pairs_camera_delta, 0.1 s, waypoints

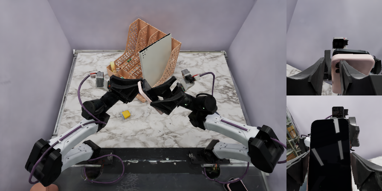R 38 3 655, -86 -33 -38, -12 -60 79, 75. L -15 -48 654, 71 -61 -35, 12 60 -79, 26. Camera 958, 1 -50 -87

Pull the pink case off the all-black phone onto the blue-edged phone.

R: position x=+2 y=-2 z=-3 rotation rx=+0.0 ry=-0.3 rz=+0.8 grip=-14 | L: position x=-2 y=+0 z=-2 rotation rx=+0.5 ry=+0.1 rz=+0.0 grip=+1
